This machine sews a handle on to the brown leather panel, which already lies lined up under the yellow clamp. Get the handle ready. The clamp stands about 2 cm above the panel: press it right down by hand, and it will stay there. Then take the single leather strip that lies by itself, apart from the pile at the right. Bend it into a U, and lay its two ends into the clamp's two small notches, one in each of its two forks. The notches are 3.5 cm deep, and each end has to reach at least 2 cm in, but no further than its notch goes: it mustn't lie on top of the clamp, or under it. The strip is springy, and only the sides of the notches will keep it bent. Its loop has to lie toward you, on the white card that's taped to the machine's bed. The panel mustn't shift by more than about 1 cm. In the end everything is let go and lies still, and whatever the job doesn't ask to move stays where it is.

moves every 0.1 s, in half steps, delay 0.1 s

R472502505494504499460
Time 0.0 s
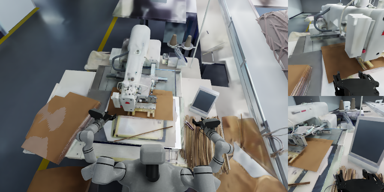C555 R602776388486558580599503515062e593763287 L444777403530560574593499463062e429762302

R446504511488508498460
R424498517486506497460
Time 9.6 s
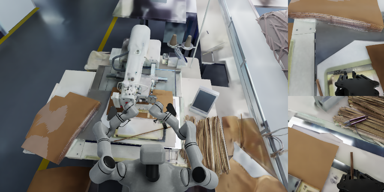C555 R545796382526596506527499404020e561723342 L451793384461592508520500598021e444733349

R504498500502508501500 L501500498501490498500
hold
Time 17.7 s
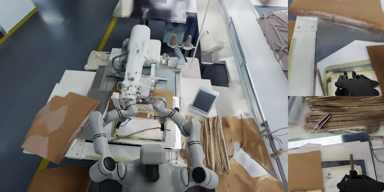C555 R539784372514599497480499402007e565717344 L452793385462592507517499599021e438711354

L495504493
L498502495
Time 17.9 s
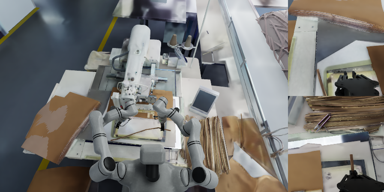C555 R539784372514599497480499402007e565717344 L451793385461592507516500599021e438710354

L498502495
hold
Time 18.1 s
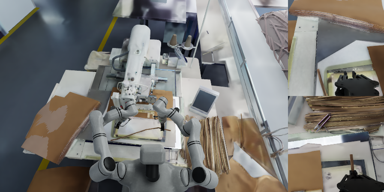C555 R539784372514599497480499402007e565717344 L451793384461592506516500599021e438710354

hold
hold
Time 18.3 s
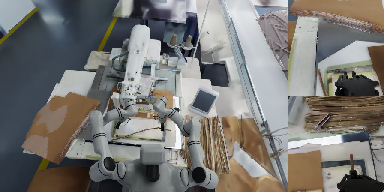C555 R539784372514599497480499402007e565717344 L451793384461592506516500599021e438710354

hold
hold
R502520501500494496494 L507502472501486503500
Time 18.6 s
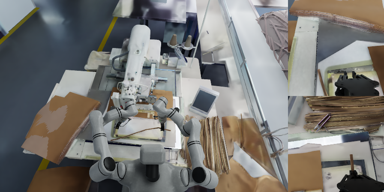C555 R539784372514599497480499402007e565717344 L451794384461592506516500599021e438710354

R506538501500490491494 L512502441500474504500
R505532498499494493494 L513502452498486503500
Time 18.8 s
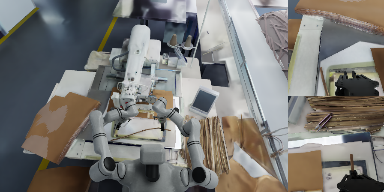C555 R540786373516599498483500401007e565717344 L451794380460591504508499600021e439710354

R505528498498494495494 L512502458498488503500
R507530499499492493494 L512502454500482504500
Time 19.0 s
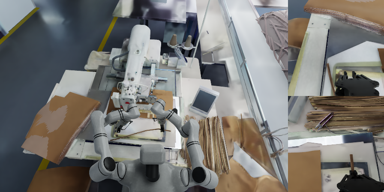C555 R540789373519598498486501401007e564719343 L452794375458591501500499600021e440712354

R505532498498494492494 L513504452498484503500
R503520499e497496501 L508502473497492501500
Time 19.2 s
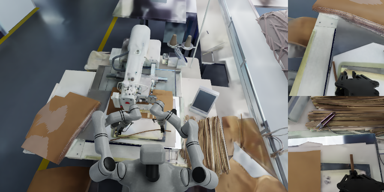C555 R541792373521598498488500401007e563720343 L453794371457590498495500600021e441713354

R502514501499496497494e501494503 L508504477497494501500e505494503
R502512501 L506506476499490502500e506496501
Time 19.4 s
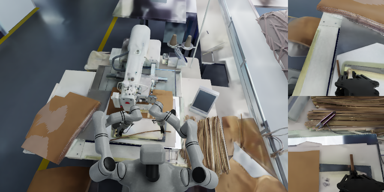C555 R541794372523597497489500401007e562720343 L454794368457590496492500600021e442713355

R503514499499496497494 L506504481502492501500
R503514499 L505504482502494501500
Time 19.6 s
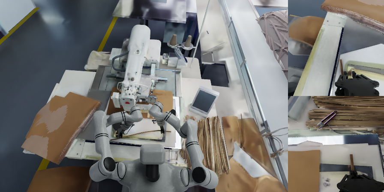C555 R542796373523597498491500400007e562720343 L454795366456590495487499599021e442713355

R502512501499498497494 L503506481499496502500
R502510501 L504506484497496501500
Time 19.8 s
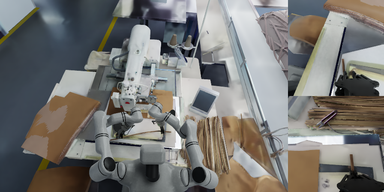C555 R542797373524597498491500400007e562721343 L455795364456590494485499599021e443713355

R501510498500496496494 L502504485497494501500
R503510499 L502504485499494502500
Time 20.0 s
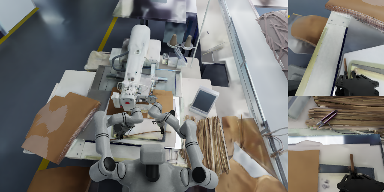C555 R542797373525597498492500400007e561721343 L455796363456590493484500599021e443714355

R500508500 L502504488
L502502492
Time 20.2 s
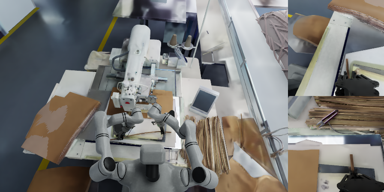C555 R542798373526597498493500400007e561721342 L455796362456589492482500598021e443714355

Re501492503 Le502492501
Re503492504
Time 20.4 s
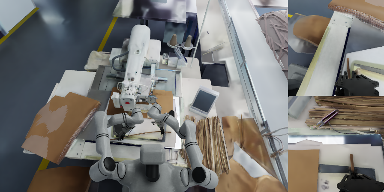C555 R542799372526597498493500400007e561721343 L455796361455589491482500598021e443714355

hold
hold
